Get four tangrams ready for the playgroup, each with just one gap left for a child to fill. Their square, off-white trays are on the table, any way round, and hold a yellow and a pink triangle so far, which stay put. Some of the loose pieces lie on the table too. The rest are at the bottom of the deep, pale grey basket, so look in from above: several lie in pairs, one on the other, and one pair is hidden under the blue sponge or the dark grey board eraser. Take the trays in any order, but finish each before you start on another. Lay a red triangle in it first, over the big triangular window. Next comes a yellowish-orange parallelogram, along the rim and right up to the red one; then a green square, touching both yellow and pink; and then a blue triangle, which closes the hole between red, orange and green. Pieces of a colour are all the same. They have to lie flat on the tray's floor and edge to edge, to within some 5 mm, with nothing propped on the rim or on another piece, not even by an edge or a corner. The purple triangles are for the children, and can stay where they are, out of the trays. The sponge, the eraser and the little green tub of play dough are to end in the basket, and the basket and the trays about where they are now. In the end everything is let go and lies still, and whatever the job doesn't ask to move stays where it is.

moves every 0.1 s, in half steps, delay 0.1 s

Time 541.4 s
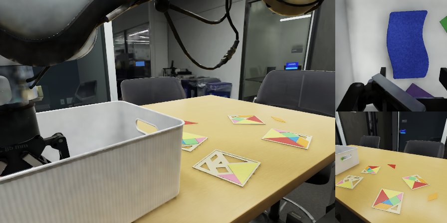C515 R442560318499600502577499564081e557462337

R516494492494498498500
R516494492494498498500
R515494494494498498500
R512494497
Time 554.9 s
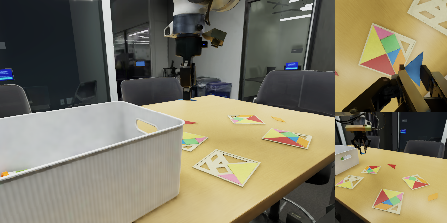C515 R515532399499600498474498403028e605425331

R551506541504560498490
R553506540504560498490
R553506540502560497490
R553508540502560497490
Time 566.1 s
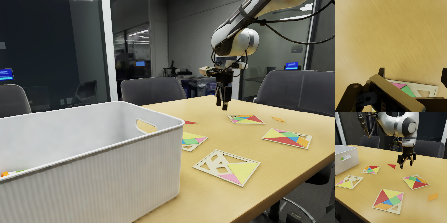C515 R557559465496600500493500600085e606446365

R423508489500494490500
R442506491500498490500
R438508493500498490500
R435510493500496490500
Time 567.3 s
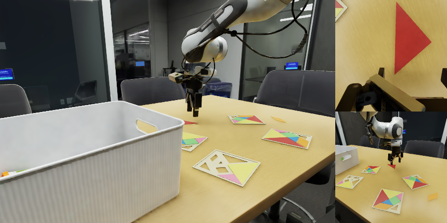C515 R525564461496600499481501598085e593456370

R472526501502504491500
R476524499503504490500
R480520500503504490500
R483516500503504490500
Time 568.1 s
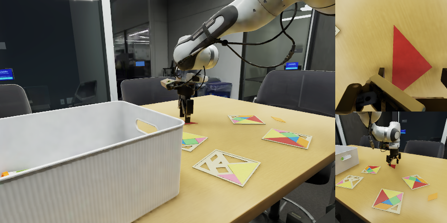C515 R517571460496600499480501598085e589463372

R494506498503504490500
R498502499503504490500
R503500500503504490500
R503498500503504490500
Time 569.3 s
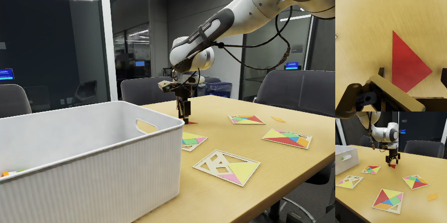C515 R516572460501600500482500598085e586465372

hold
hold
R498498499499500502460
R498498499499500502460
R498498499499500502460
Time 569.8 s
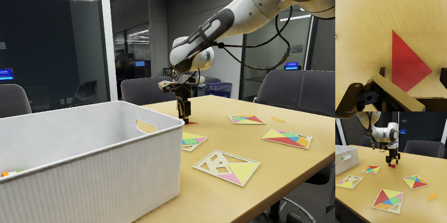C515 R516572460501600500482500598078e586465372

R498498499499500502460
R498498499499500502460
R500502497499500502460
R500502497499500502460
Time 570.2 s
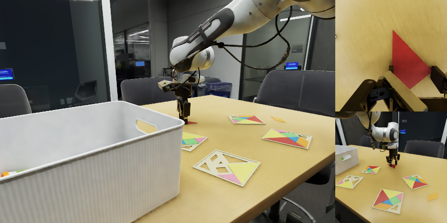C515 R515572460501600500482500598059e586465372

R500502497499500502460
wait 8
R502488494
R504478488
R509466472500482500490
R515454454500466500490
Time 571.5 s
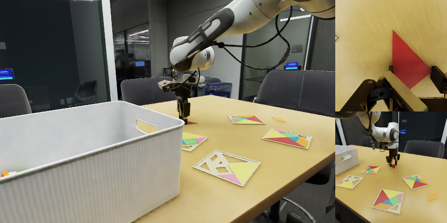C515 R515572460500600499482501598059e587465372

R524450438501454498490
R532450429502448497490
R537456425504444498490
R542464424505442496490
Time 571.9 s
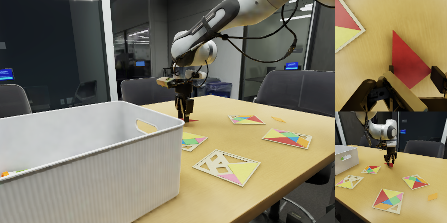C515 R515568454499600497466502594059e589459370

R545470424507442498490
R548474423507442498490
R548474423508440496490
R548476423508440496490
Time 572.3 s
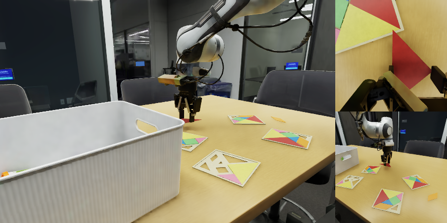C515 R518564442498600496438502579059e594449364

R545476424508440496490
R547478425508442496490
R546480427508442496490
R546480429508442496490
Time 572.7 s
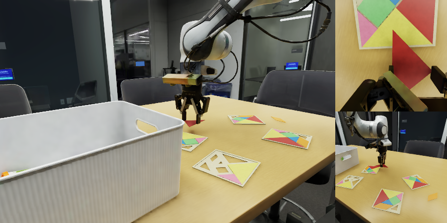C515 R521563432499600496421501561059e598443359

R546482429508442499490
R546482432508442499490
R546484432508442499490
R545484431508442499490
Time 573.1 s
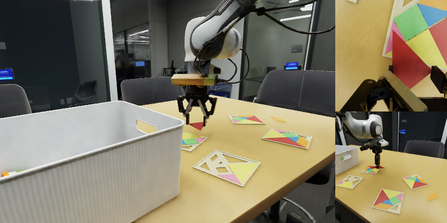C515 R525562420499600496406500533059e602436352

R543484430508442499490
R542484429507442498490
R542486429506444499490
R540486430507444500490
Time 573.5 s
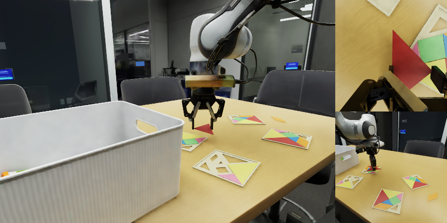C515 R529562409500600497400500504059e604432346

R539488432507444500490
R541488433507444500490
R540490435507444500490
R538490436507444500490
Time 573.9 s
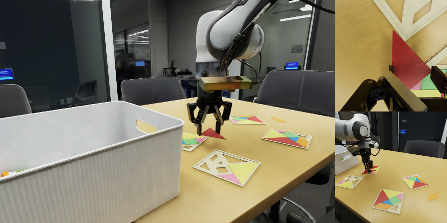C515 R532562399500600497402499480059e605428339

R540492437507444500490
R539494439508444499490
R539496439510444500490
R538498441510444500490
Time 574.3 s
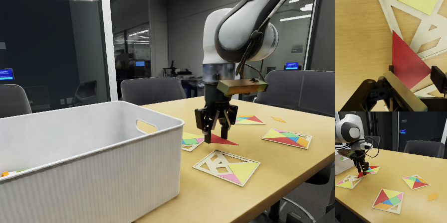C515 R535563388500600496411498454059e606425331

R531496463510460500490
R527496468510462500490
R521498473509464502490
R516500469509464502490
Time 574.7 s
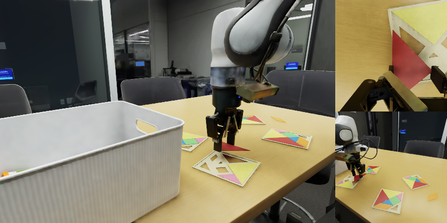C515 R540565379501600497426498433059e606423323

R511498478507474500490
R509498484507484500490
R504500491507490500490
R503502492508494503490
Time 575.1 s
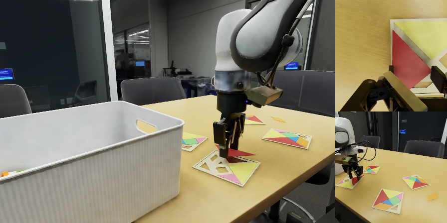C515 R541567375501600497434498425059e606423320

R502504494508496503490
R503504492506496502490
R500504493506496502490
R498502493506496502490
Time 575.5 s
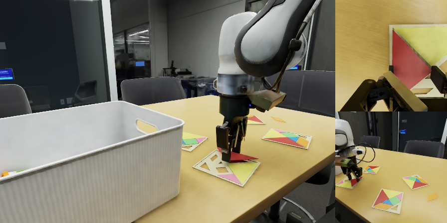C515 R542569373501600497434499425059e606423320

R495500496506496502490
R494498501506498502490
R493494502506498502490
R494494505
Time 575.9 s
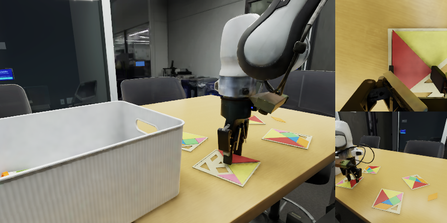C515 R543570372501600498435499424059e606423320

R494494505
R494494505
R496494502
R499494502
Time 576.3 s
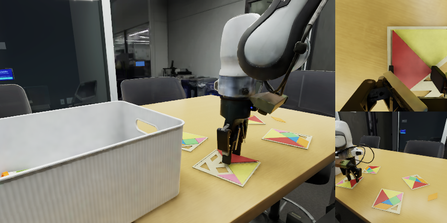C515 R542570372500600498435499424059e606423320

R502496504
R504496505
R506496505
R505498504
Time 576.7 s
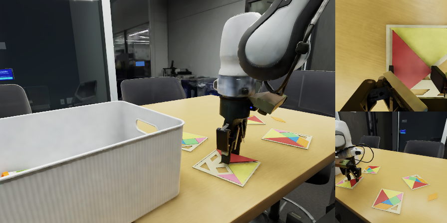C515 R542569372499600500436499423059e606423319

hold
hold
hold
hold
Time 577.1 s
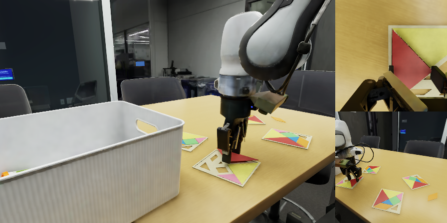C515 R542569373500600500436500423059e606423319

R500502500
R499504502
R499504502
R497504500
R497504500
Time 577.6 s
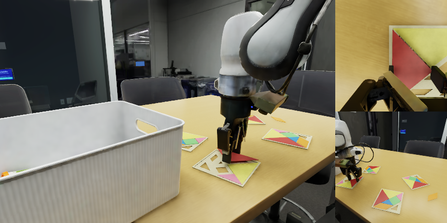C515 R542569373500600501436501424059e606423319

R498504499
R498504499
R498504499
R497504500
R497504500
R497504500
R497502500
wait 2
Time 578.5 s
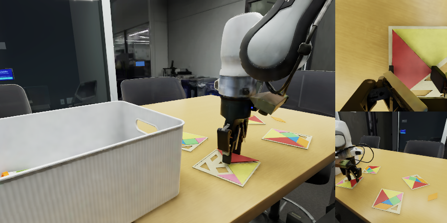C515 R543570373500600500435500424059e606423319

hold
hold
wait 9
R500500500498500499514
R500500500498500499509
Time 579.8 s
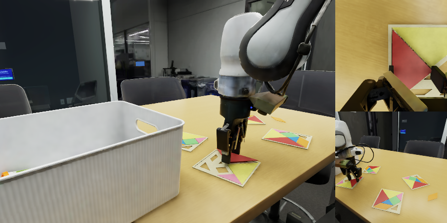C515 R542570373500600501435500424059e606423319

R500500500498500499509
hold
R501488498
R501474498
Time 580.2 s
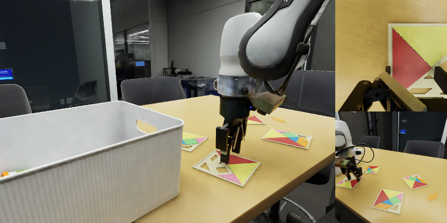C515 R542570373500600500435500424068e606423319

R501444498
R504416498
R504424498
R506440495506496499500
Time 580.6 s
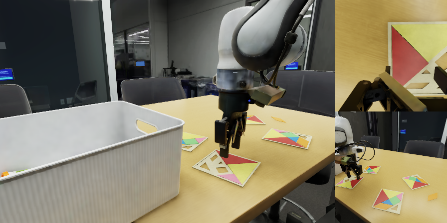C515 R541565374500600497435498424068e607422316

R507464490506496499500
R507482488
R508490489
R508494489
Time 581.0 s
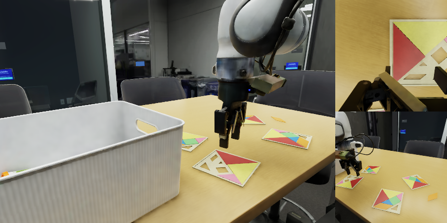C515 R541560374500600500435500424068e608422310

R510494490
R509494492
R506496495
R504496498
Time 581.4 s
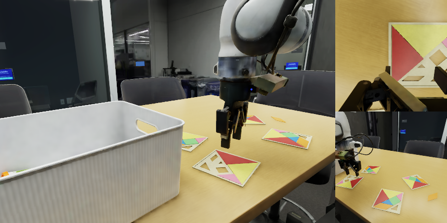C515 R542559373500600499436500423068e608421308

hold
hold
hold
R497504500
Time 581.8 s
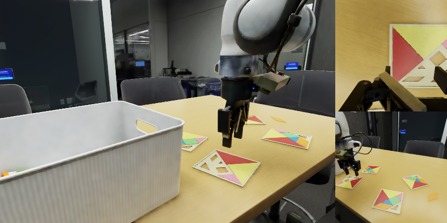C515 R542558373500600501436501423068e609421306

R497504500
R497504500
R497504500
R497504500
R497504500
R516502522499512502500
R533502543499524502500
R553502563500530500500
R563504573500532500500
R566504575500530500500
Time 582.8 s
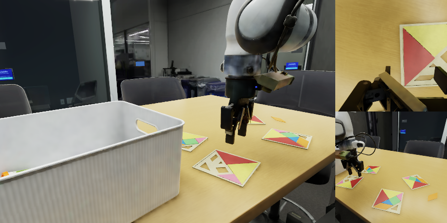C515 R546558377500600500431500428068e609421307

R548504556501522498500
R546504558501522498500
R549502565502522497500
R555502577502524497500
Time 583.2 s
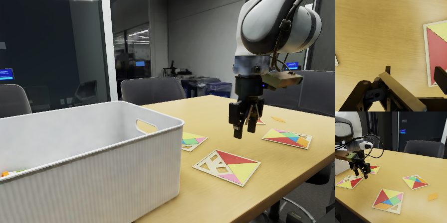C515 R556559386499600499422499438068e610421310

R542500567502520497500
R541502569501522498500
R543502573501524498500
R551502581501526498500
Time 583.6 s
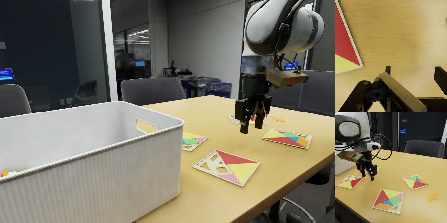C515 R563559394499600499417499444068e611421313

R539502567501522498500
R541504571501522498500
R544506574501524498500
R551504581501526498500
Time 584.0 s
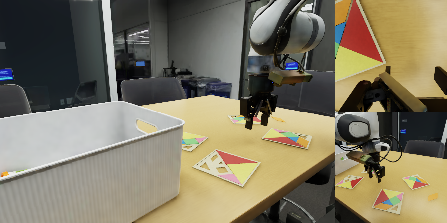C515 R572559404499600499411499454068e612422319

R541504569501522498500
R542506570500522497500
R544506574500524497500
R554506581501526496500
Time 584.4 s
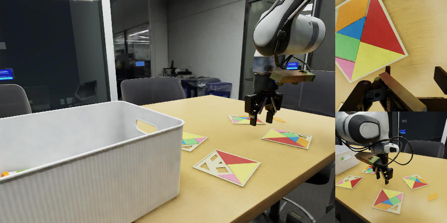C515 R579559412499600500407499463068e614422325

R544504568500522497500
R545506569500522497500
R547506573500524497500
R556506582500526497500
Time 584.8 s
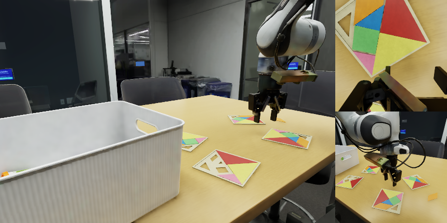C515 R587560421499600500404499472068e616424331

R545506567500522497500
R547508571500522497500
R550508573500524497500
R557508581500526497500
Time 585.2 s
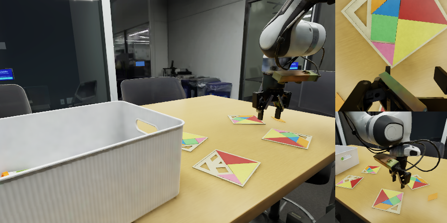C515 R594560430499600500402499482068e618425337

R546508568498522496500
R548510572498522496500
R550512576498524496500
R557512584500526497500
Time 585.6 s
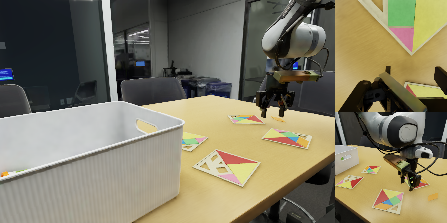C515 R602561438499600500400499492068e621428343

R545512569500522497500
R548516572500522497500
R552518574501524496500
R555518580501524496500
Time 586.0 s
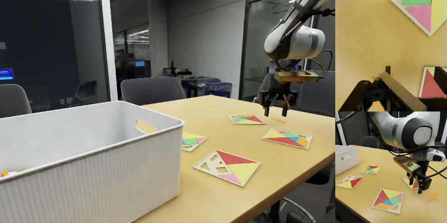C515 R609563447498600500400498502068e624431349

R548516569499522494500
R541520561498516496500
R532524554500510497500
R528524549500506497500
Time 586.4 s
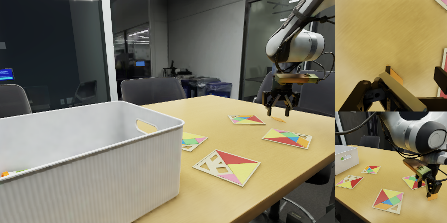C515 R616565454499600500400499510068e626435354

R526522542500504497500
R524518538
R520514533
R519512532
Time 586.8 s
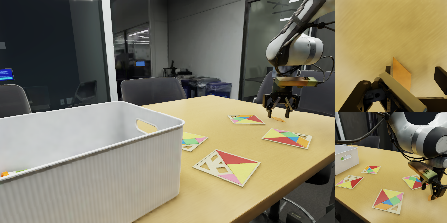C515 R619568458498600500401499512068e627438359

R518510529
R518510529
R518510526
R516508522
